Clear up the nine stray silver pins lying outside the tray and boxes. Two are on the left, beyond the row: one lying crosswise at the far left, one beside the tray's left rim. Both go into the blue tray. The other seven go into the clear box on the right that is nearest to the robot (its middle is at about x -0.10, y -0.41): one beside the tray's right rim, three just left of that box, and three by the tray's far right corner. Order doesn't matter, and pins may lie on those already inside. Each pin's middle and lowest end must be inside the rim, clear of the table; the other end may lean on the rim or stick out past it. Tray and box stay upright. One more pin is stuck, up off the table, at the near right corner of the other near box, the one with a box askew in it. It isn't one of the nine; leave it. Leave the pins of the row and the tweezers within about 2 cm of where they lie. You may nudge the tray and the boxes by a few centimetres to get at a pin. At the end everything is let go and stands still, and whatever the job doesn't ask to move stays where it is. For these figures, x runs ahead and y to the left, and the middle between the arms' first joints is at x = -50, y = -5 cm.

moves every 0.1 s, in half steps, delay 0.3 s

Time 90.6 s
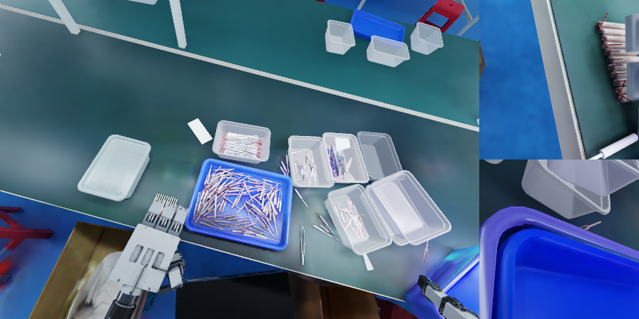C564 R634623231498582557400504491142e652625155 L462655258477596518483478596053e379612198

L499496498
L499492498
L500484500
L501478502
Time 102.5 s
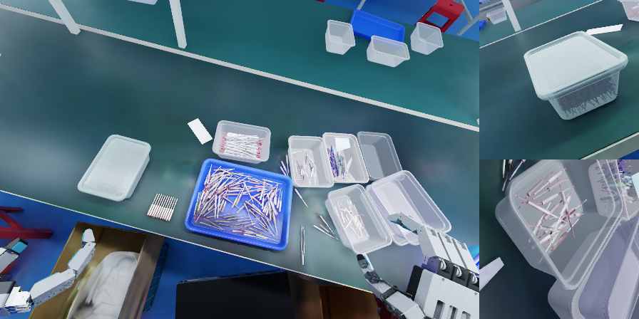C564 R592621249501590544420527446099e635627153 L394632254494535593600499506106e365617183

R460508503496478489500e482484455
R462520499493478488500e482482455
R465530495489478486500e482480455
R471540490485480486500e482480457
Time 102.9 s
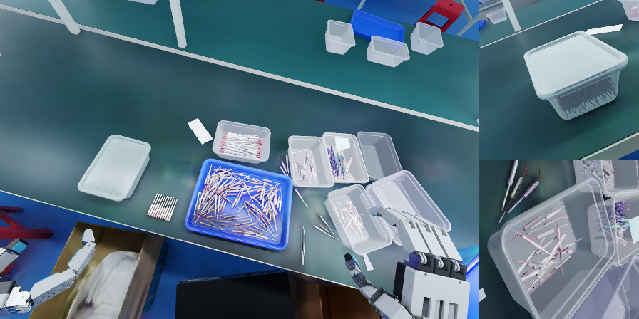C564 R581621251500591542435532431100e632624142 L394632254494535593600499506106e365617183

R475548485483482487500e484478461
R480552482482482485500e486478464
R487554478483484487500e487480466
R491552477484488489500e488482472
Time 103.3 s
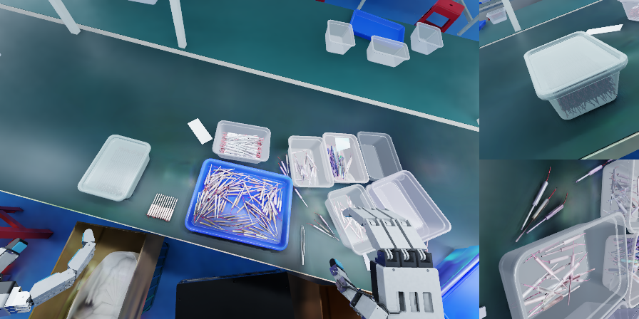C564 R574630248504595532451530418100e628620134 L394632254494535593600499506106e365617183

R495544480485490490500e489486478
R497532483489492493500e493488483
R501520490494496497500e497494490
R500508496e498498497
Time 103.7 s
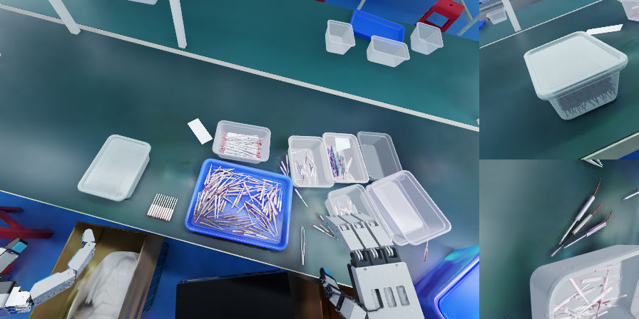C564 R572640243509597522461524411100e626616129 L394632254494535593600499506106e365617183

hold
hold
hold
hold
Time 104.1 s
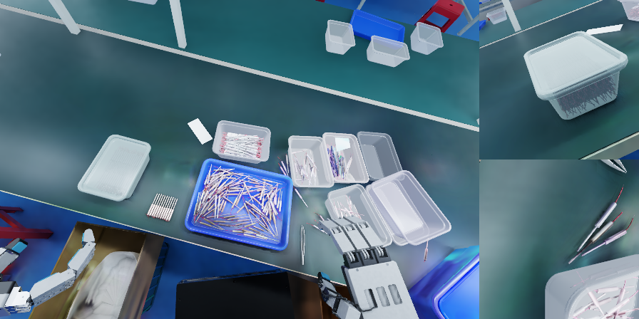C564 R572642243510597520463522410100e624615127 L394632254494535593600499506106e365617183

R484498496491506505500
R468496489484510512500
R461496486482510517500e439476487
R462498487481510516500e466494506
R462510487481510516500
R460522487484510516500
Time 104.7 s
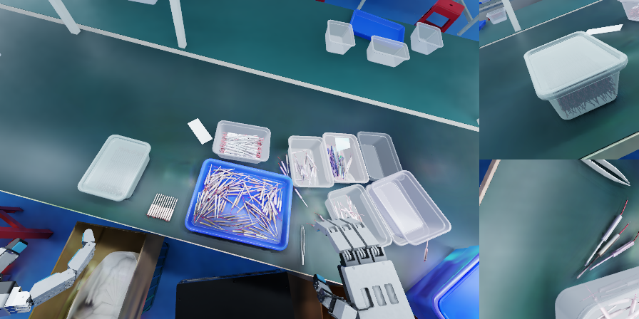C564 R567641241504599511456511411100e617612126 L394632254494535593600499506106e365617183

R484524496491506508500
R504522502
R521514504e544528523
R525504504e549528524
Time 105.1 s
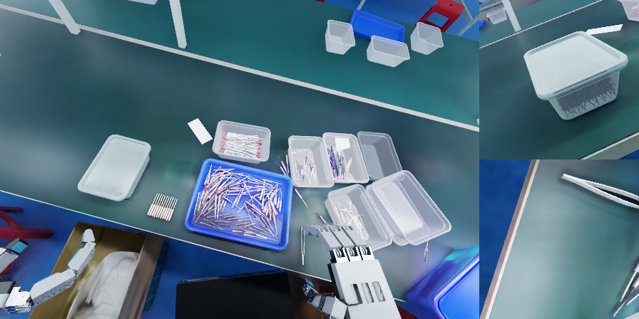C564 R560645239495600499450497413100e614614128 L394632254494535593600499506106e365617183

R524498505
R528498504
R539500507
R546500510e550514514
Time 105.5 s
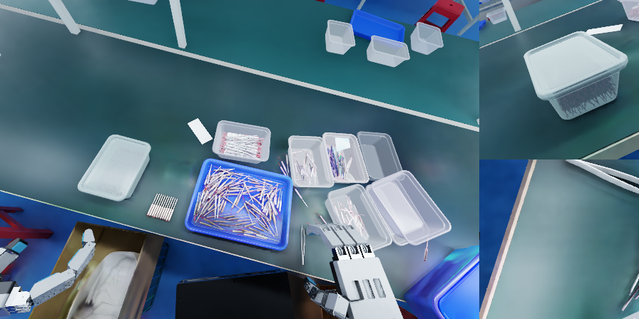C564 R565647239495600499450497413100e621617132 L394632254494535593600499506106e365617183

R532500507e544516520
R512500505
R488496507
R468490509
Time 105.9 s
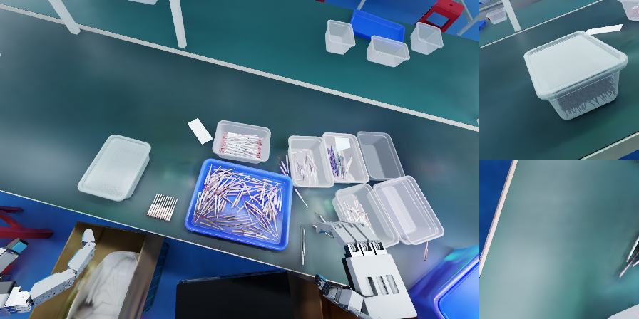C564 R573647241495600499450496413101e626619133 L394632254494535593600499506106e365617183

R453474530501500502512
R443464550501500502512e440522559
R458472551501500502517e463526566
R473484541501498502513
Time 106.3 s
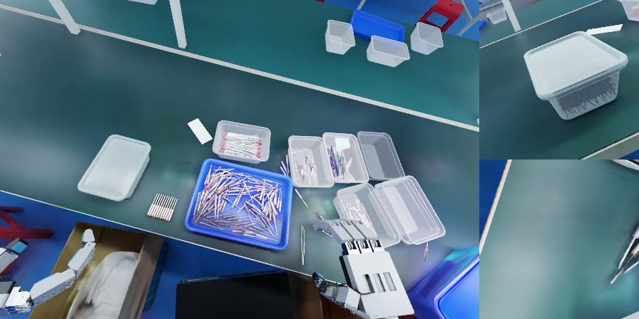C564 R566644246495600499450497413107e622621139 L394632254494535593600499506106e365617183

R492494521500500500506
R499498505e503506512
Re508506509
hold
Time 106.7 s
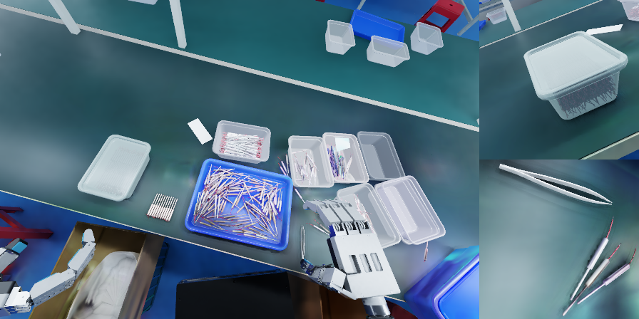C564 R562641252495600499450497413121e616624146 L394632254494535593600499506106e365617183

hold
hold
hold
hold
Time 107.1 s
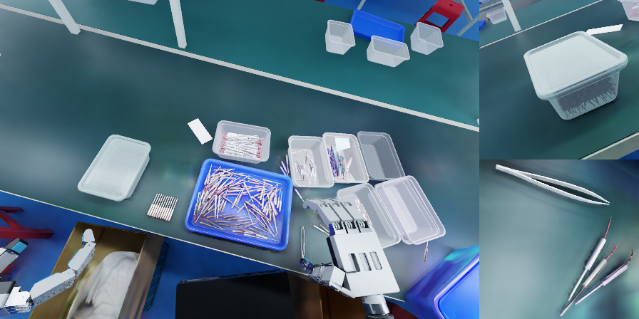C564 R562641252495600499450497413121e619624146 L394632254494535593600499506106e365617183

R504500484497488506500
R509502469493478511500
R514506464491476512500e578506494
R514504464492474514500e585506503
R512506465494474513495
R514510464491476512495
R514520464491476512500
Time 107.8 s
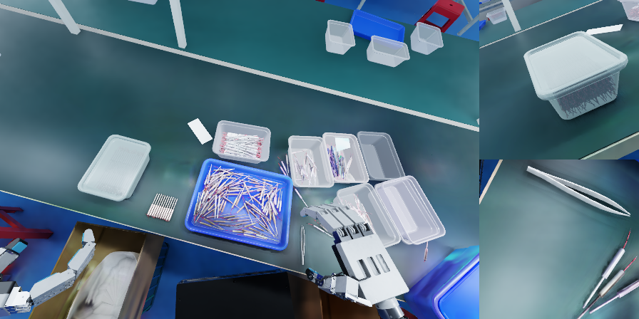C564 R563641245486599492468488406122e630624144 L394632254494535593600499506106e365617183

R513528467494476513500
R514530480496486505500
R514526492
R512518493
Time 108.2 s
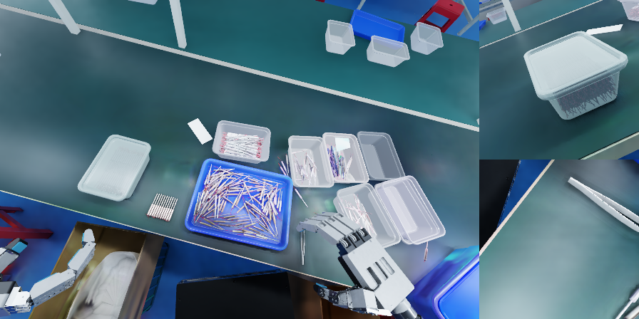C564 R566645237477596482489479403118e644623142 L394632254494535593600499506106e365617183

R514514492
R515510491e489488469
R514508489e486488469
R513508487
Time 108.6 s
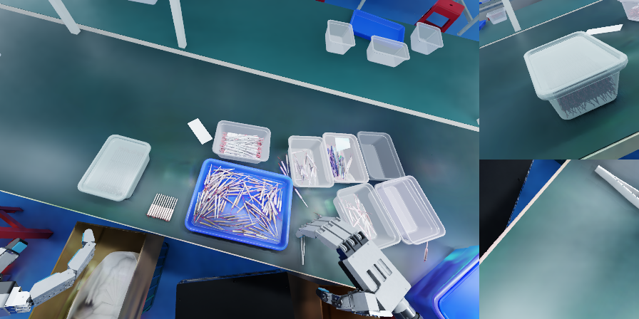C564 R568649235478596482489479403118e647620138 L394632254494535593600499506106e365617183

R517510485
R511508484501510497500
R504508484500518493500
R500508481500518493500e497484479
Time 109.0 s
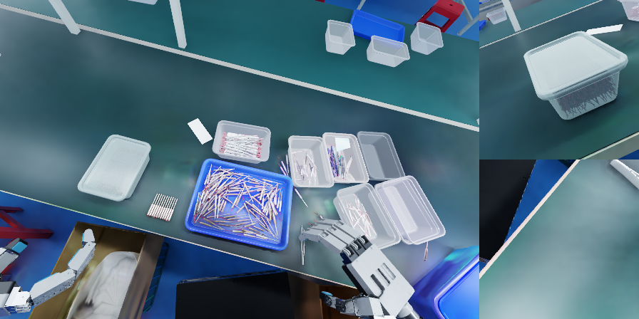C564 R570650233478596482490479403120e644618133 L394632254494535593600499506106e365617183

R498506480501518495500e499484482
R498508480504518495500
R496508481505516497500
R497510483505516497500
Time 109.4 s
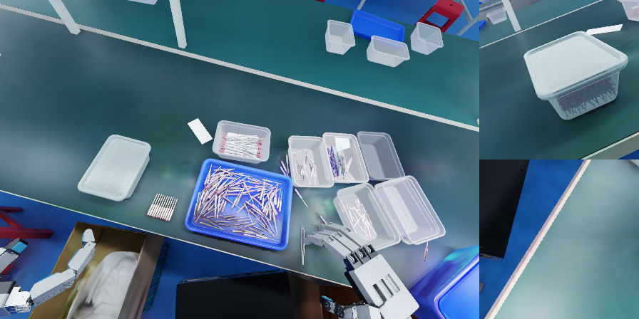C564 R571651230480597486475481405120e641614127 L394632254494535593600499506106e365617183

R497510483506516499500
R496514481511516498500
R496518481516516500500
R496520481518516499500
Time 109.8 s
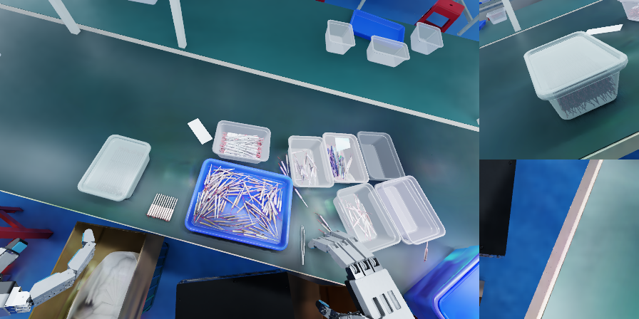C564 R571652226479598493462486409120e641612125 L394632254494535593600499506106e365617183

R496520481518516499500
R496514486513512499500
R497510490508508498500
R498502497
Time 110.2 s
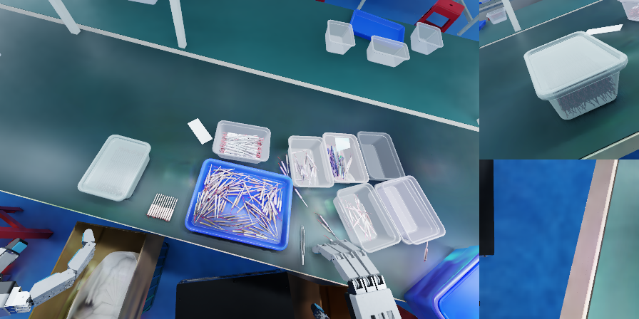C564 R570656222480597510450498414119e639613125 L394632254494535593600499506106e365617183

R499496498
R500484500
R500474500e506498499
R497460511502494496500e514500504
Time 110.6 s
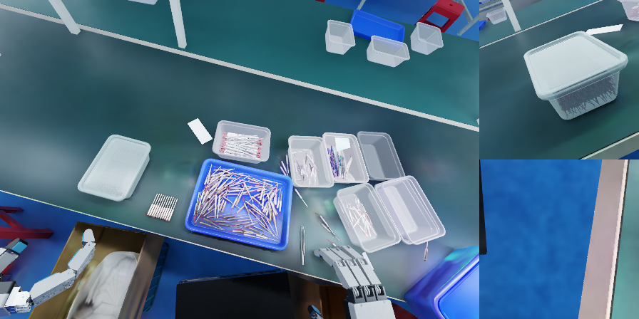C564 R570656221481597513447501415118e637613126 L394632254494535593600499506106e365617183

R492448521505488492500
R491470528507484489507
R491498531508482486507
R498504520504490491500
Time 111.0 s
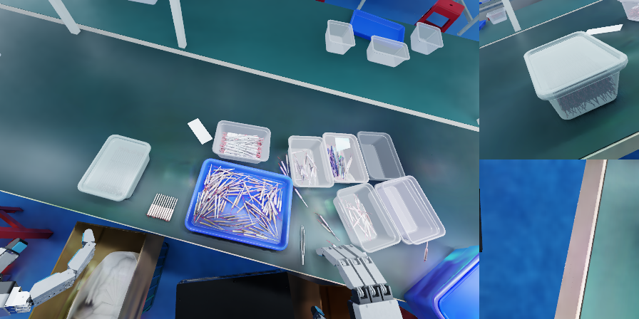C564 R569648224485598514453505412118e639614127 L394632254494535593600499506106e365617183

R501500506
hold
hold
hold
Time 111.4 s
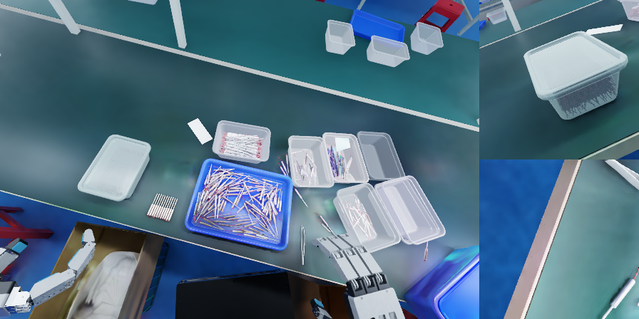C564 R568648228489598516459510409122e641614128 L394632254494535593600499506106e365617183

R517474493497506495500
R536450486494512490500
R551460477489518490500
R560476472487522487500
R564492471488522484500
R564502471489522486500
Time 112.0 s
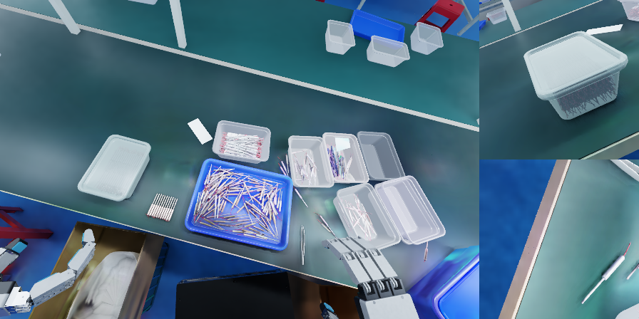C564 R577641224499599511451509414122e638608120 L394632254494535593600499506106e365617183

R561522473489522486500
R556536474489520486500
R540554481491514489500e504510507
R523568488494508494500e513528522
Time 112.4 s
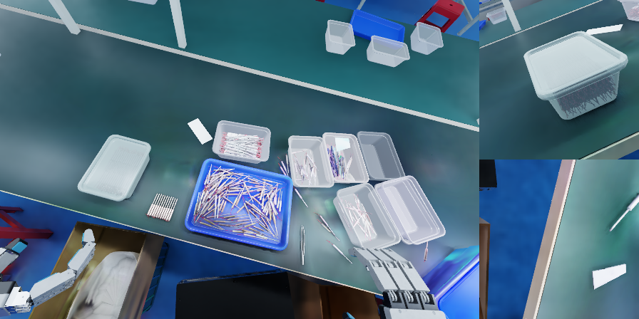C564 R589642219510599503439509421122e635601114 L394632254494535593600499506106e365617183

R510550497
R504532500
R501520502
R501512502
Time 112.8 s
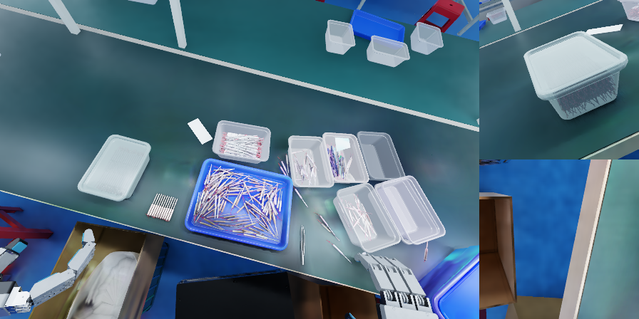C564 R595654216515599498434509425122e635603115 L394632254494535593600499506106e365617183

R496506498
R494502494e506510510
R482500490e501510509
R470498488
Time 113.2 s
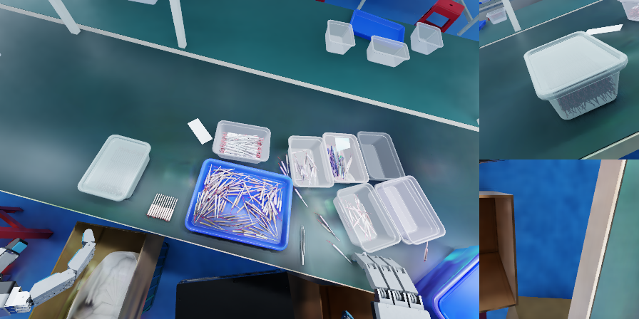C564 R595657216516599498434509425122e635604116 L394632254494535593600499506106e365617183

R466498490
R464500491
R464500494
R466498497e481516516
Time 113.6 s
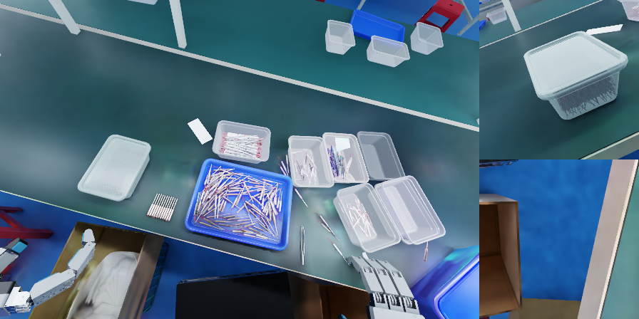C564 R589656214516599498434509425122e632605117 L394632254494535593600499506106e365617183

R477498500e494518517
R484498500
R493500500
hold
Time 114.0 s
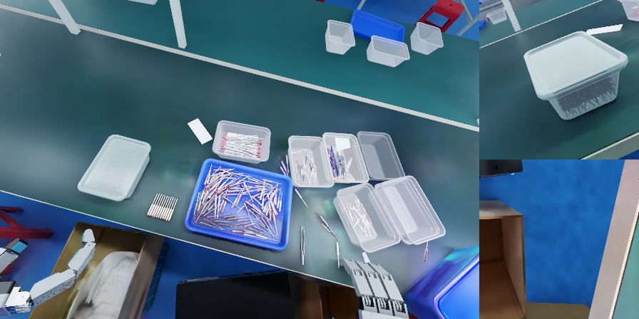C564 R583656213515599498434509425122e629607119 L394632254494535593600499506106e365617183

R500498500
R500494500
R504486500
R507478500e515504505
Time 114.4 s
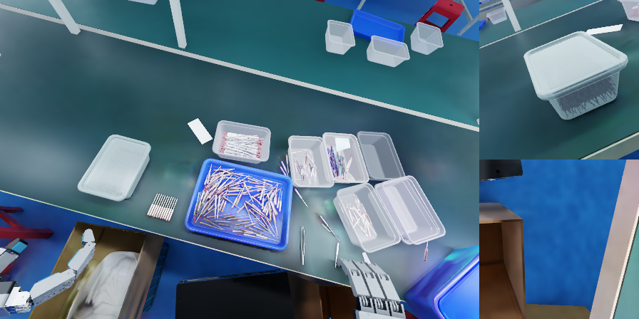C564 R583656213515599498434509425122e629607119 L394632254494535593600499506106e365617183

R491464517502498508500e512512512
R472454535505496516500
R466464548505494520500
R460474554506494522500
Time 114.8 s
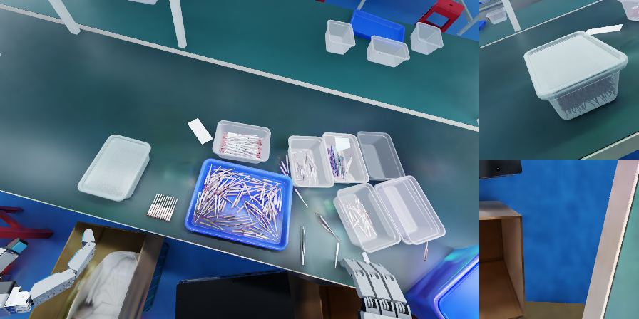C564 R583651214513599499434508425123e630608120 L394632254494535593600499506106e365617183

R459488557506494522500
R459498557506494522500e502544555
R478500534503496512500e506530538
R493498509
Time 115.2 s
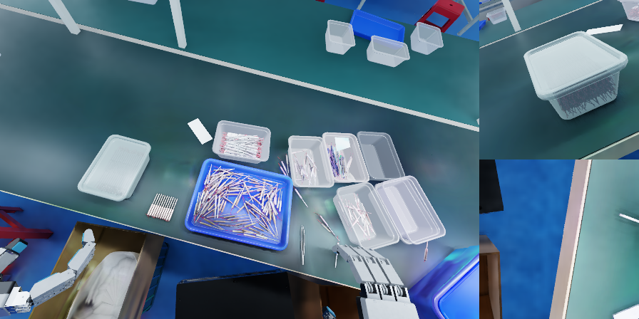C564 R574646225497600503437500422122e629613125 L394632254494535593600499506106e365617183

R500500500
hold
hold
R486498508500508500495
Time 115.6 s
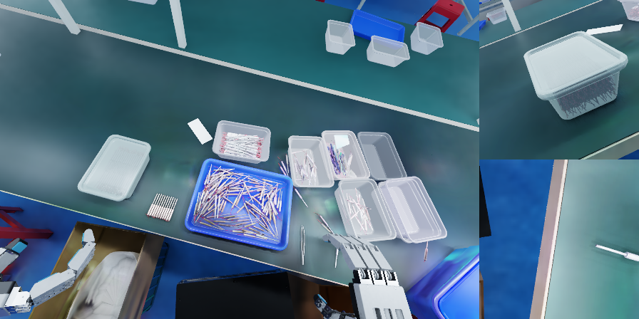C564 R571646229491600504439498421122e627617131 L394632254494535593600499506106e365617183

R474496515501516502495
R471510517501516502500
R474524515501514502500e463520543
R487532510500508500500e492524542
R496534505
R504524500
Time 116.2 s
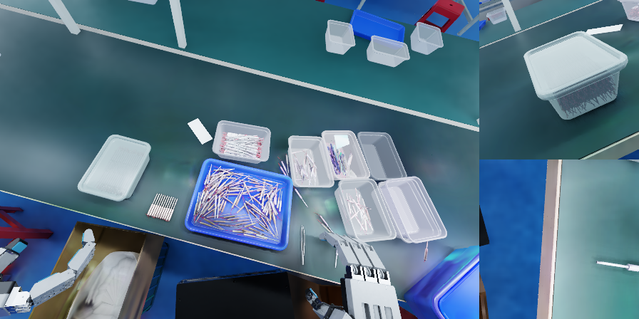C564 R566649232491599505430497429119e620619135 L394632254494535593600499506106e365617183

R510512497
R504510491e518510515
R496514486e516510519
R494510485
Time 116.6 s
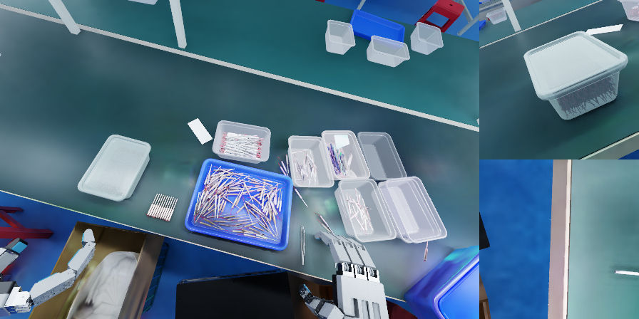C564 R567654232491600505429497429119e620621139 L394632254494535593600499506106e365617183

R495506484
R493506481
R492508479
R494504462503494505500e528502500
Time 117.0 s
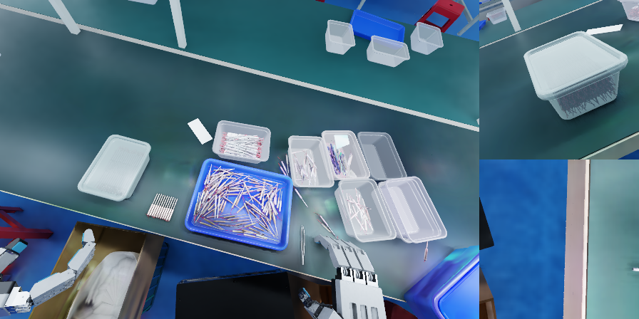C564 R566656229492600505429498429120e623622140 L394632254494535593600499506106e365617183

R492500444508488509500e550500494
R494502439507486508500
R497504439505486504500
R497504439504488500500
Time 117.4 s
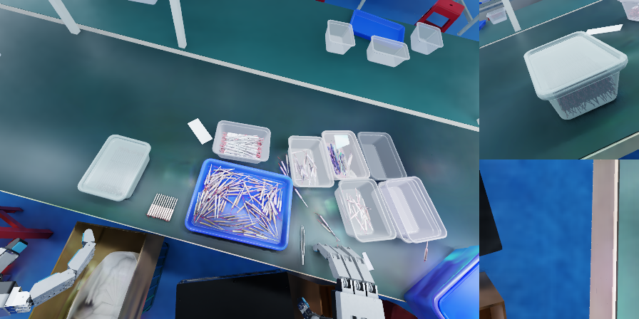C564 R564656220486599508433497425120e627621138 L394632254494535593600499506106e365617183

R497506439502488496500
R497506460501492497500
R499504479
R499498491
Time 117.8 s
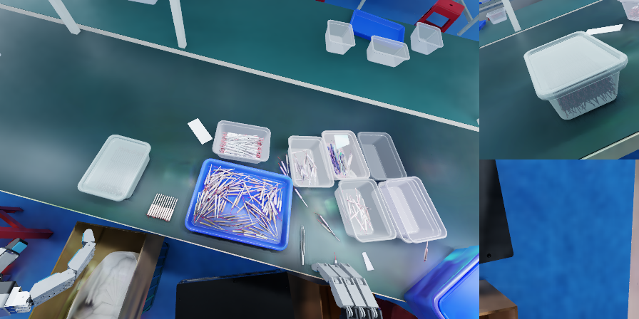C564 R563657208486598510440499420120e633619135 L394632254494535593600499506106e365617183

R501494497
R500484500
R499474498
R525466522502496496487
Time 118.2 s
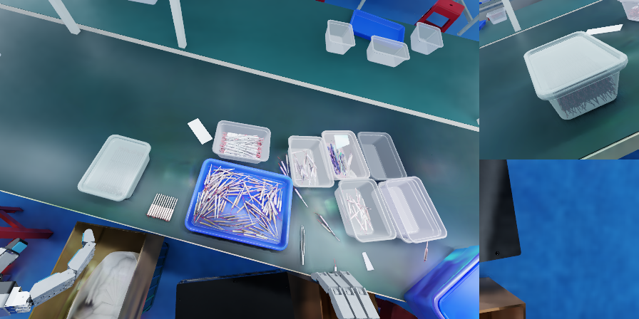C564 R563656206486599510441499420119e635618133 L394632254494535593600499506106e365617183

R552462548505496492487
R566476561507496491490
R569492566507496491491
R571508565507496491479
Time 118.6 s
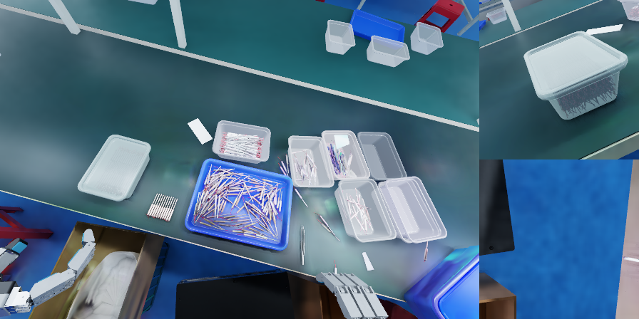C564 R570649213489599511443503418102e642618135 L394632254494535593600499506106e365617183

R568518564507496491485
R540510537503498494500
R511500510
hold
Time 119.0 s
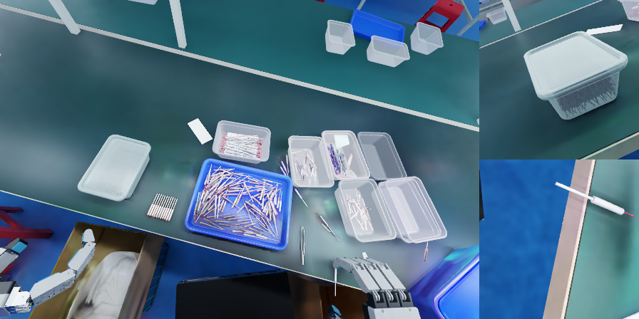C564 R583651225494599515445509417073e651619139 L394632254494535593600499506106e365617183

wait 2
R502502499
R501504497
R499504498500498500500
R498504497
R500504496
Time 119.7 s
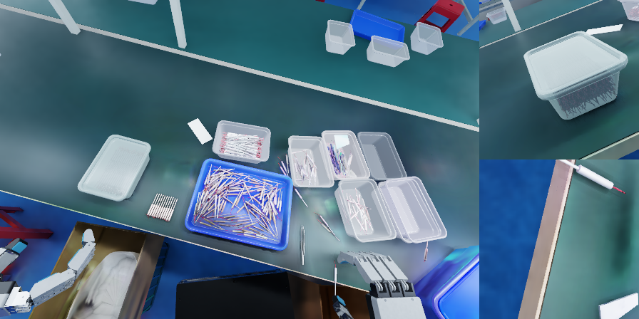C564 R584651226495599515446510417075e655619141 L394632254494535593600499506106e365617183

R500504496500498500500
R499504498
R499504498500498500500
R501504497
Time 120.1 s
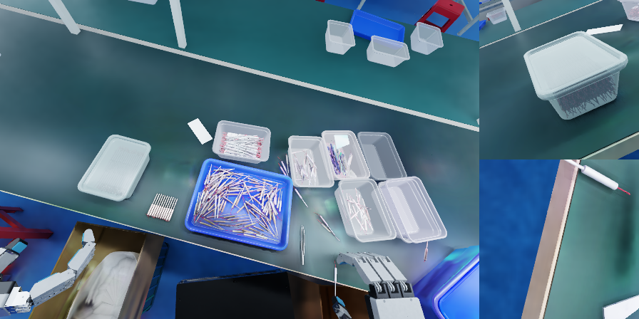C564 R584652225495599515447510416075e655619142 L394632254494535593600499506106e365617183

R501504497500498500500
R500504496
R500504496500498500500
R498504497
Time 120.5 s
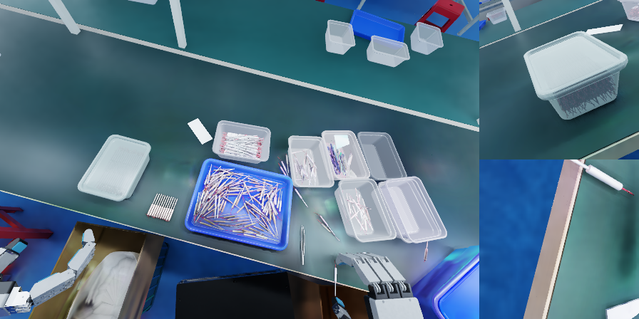C564 R584653225495599515448510415075e656618142 L394632254494535593600499506106e365617183

R499504498500498500500
R499504498
R502506499
R500506500
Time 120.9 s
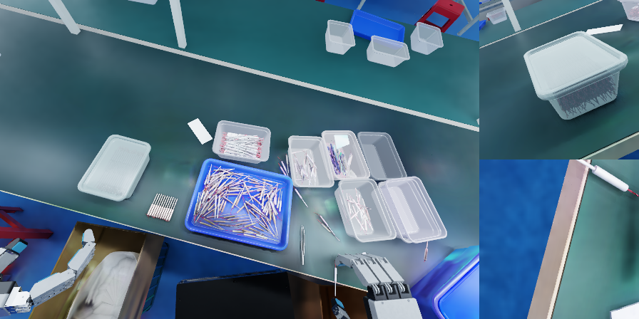C564 R584654224494599515449510415075e657618142 L394632254494535593600499506106e365617183

R500504500
R500504500
hold
R500504500
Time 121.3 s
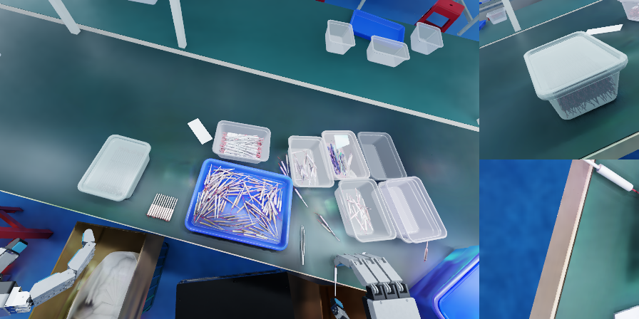C564 R584655224494599515449510415075e657618142 L394632254494535593600499506106e365617183

R500504500
R499504498
R499504498
R500504500
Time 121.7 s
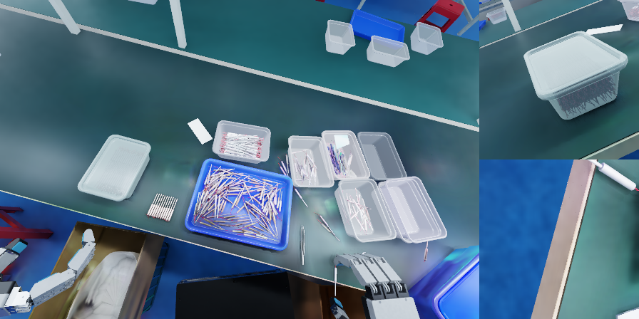C564 R584655224495599515449510415075e657618142 L394632254494535593600499506106e365617183

hold
R500504500
R500506500
R500504500
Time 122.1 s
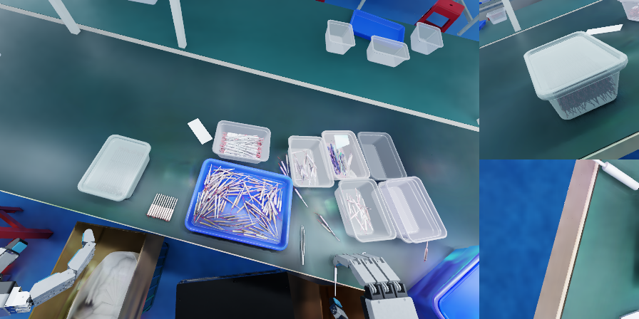C564 R584656224495599515449510415075e657619143 L394632254494535593600499506106e365617183

R500504500
R500504500
R500500500
hold
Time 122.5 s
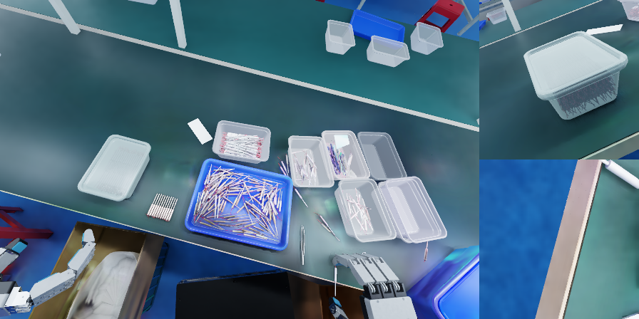C564 R584657224494599515449510415075e657619143 L394632254494535593600499506106e365617183

hold
hold
R500500500500500500478
R500500500500500500478
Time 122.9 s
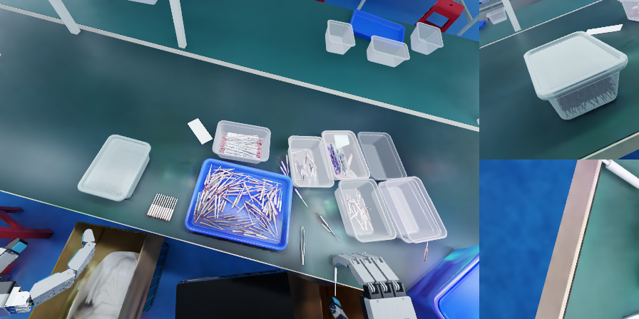C564 R584657224494599515449510415075e657619143 L394632254494535593600499506106e365617183

R500502500500500500491
R500504500500500500494
hold
R500502500500500500507
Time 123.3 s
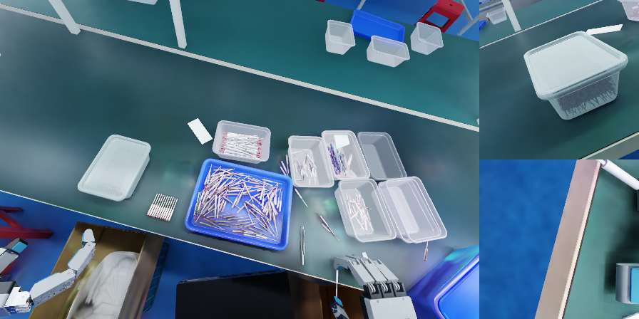C564 R584657224494599516449510415055e657619143 L394632254494535593600499506106e365617183

R500494500
R500492500
R500484500
R500476500
